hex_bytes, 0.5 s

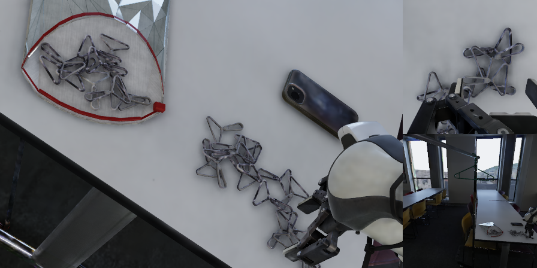R 519 672 314, -2 100 0, -40 -1 -92, 81. Camera 696, 41 76 50, 88 -47 0

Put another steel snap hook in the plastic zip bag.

80080081E800800800156
